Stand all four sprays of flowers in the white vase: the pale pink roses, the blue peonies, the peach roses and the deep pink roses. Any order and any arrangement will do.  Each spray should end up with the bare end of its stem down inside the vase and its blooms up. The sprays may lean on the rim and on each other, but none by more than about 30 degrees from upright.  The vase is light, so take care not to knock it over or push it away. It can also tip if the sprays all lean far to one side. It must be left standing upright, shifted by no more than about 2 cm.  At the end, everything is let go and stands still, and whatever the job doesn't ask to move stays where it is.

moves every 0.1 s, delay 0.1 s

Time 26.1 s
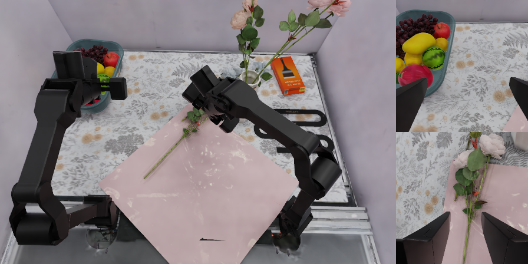C563 R505669355479589540577540451032 L428645367501565576600499500086

R471529495475502496500
R475535497478501496500
R480542498481500495500
R489536500488500496500
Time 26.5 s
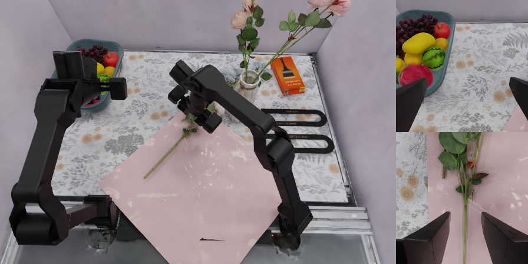C563 R494682353484598510578518440032 L428645367501565576600499500086

R495527502495500497500
R499513502
R500505500
hold
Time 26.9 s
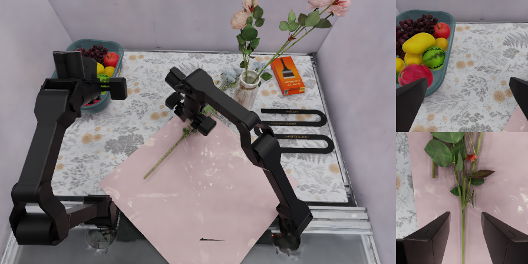C563 R492691354488599502578511439032 L428645367501565576600499500086

hold
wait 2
R499509501499500499504
R498518503
R498528504
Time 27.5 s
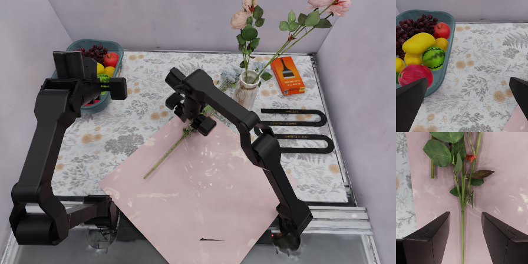C563 R492694354488599501578510439034 L428645367501565576600499500086

R497535504
R497531503
R498526502
R499518502
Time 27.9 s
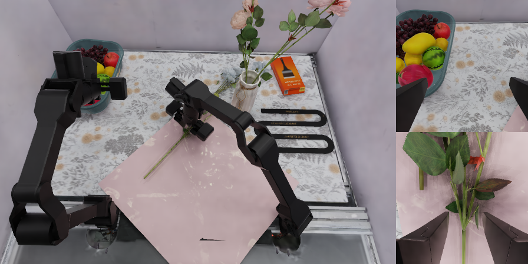C563 R491705355489599501578510438034 L428645367501565576600499500086

R499514502
R500507501
R500503500
hold
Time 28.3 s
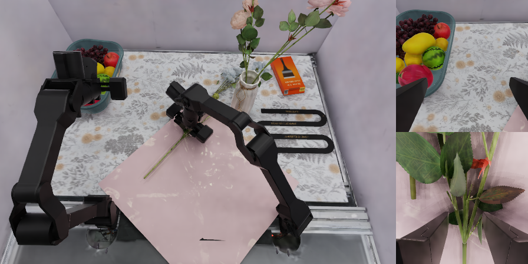C563 R491710355489599501578510438034 L428645367501565576600499500086

hold
hold
R500500500500499500465
R500500500500499500465
R500500500500500500480
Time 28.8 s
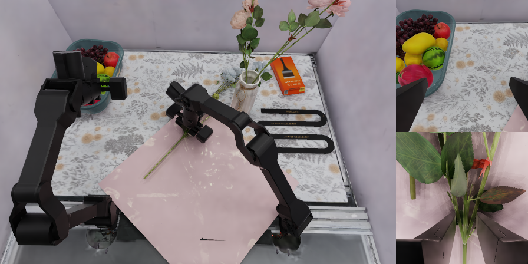C563 R491710355489599501579510439018 L428645367501565576600499500086

R500500500500500500484
R500500500500500500484
R501500500500500500484
R500493499
R500485499
R500473500
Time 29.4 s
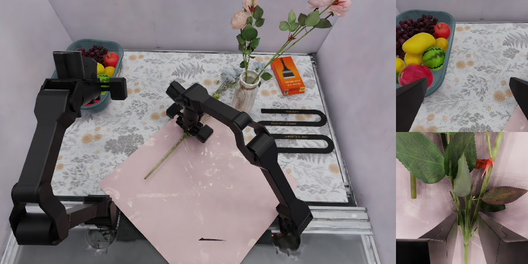C563 R491709355489599501579510439016 L428645367501565576600499500086

R500465500
R492469488500504501490
R485478475500508501490
R486490464499517501490
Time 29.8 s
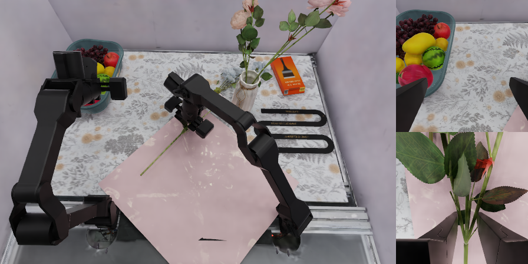C563 R488696351488599502575510435016 L428645367501565576600499500086

R492495460499523500490
R507501464499528500490
R517504469499529500490
R525511477500528500490
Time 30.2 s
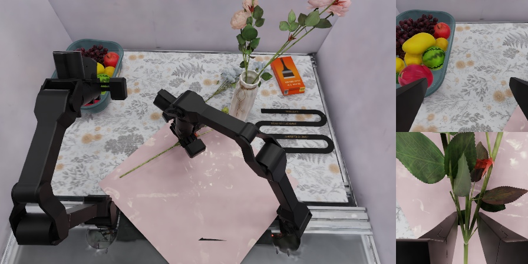C563 R489695336490599505548510413016 L428645367501565576600499500086

R528515483501526500490
R518522491500515500490
R507525497500506500490
R500521501
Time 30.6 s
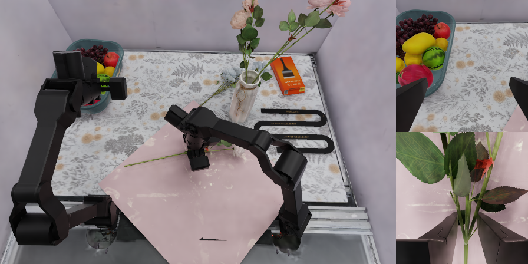C563 R496703332492599509526511404016 L428645367501565576600499500086

R499519500
R499514500
R500511500
R500505500
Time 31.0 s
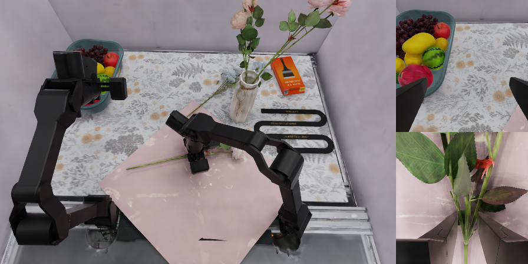C563 R496709332492599509526511404016 L428645367501565576600499500086

hold
hold
hold
R500499501500500500520
R500499500500500500520
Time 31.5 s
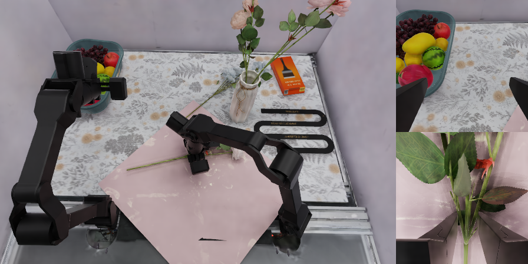C563 R496709332492599509526511404017 L428645367501565576600499500086

R500498500500500500519
hold
hold
hold
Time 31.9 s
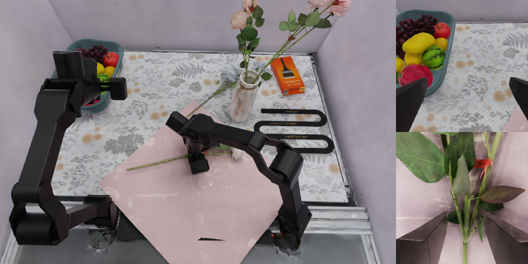C563 R496709332492599509526511404036 L428645367501565576600499500086

hold
R500493500 L500500500500500500460
R501486499 L500500500500500500460
R501474499 L508503502500503500474
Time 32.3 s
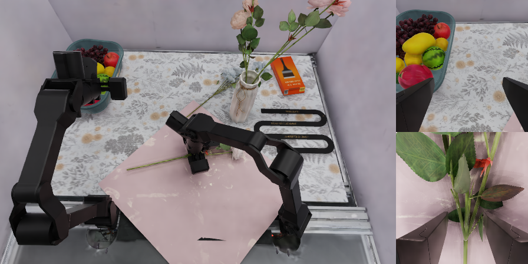C563 R496707332492599509526510404036 L428645367501565576600499500050

R502465498 L516507505501505499500
R509459497507492501500 L535515510502511498509
R516457497514483501500 L550522514503516497500
R519463497519478500500 L561527516504519497500
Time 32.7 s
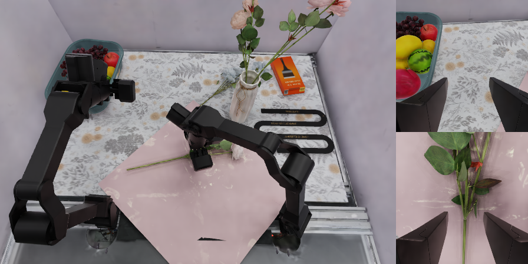C563 R499691331490598517536519409036 L441651370513563576599497485044

R520469497520477499500 L565528517505520497500
R521476497520477498500 L567530517505520497500
R521477497521476498500 L567530517505520498500
R521479497521476498500 L566531517505520498500
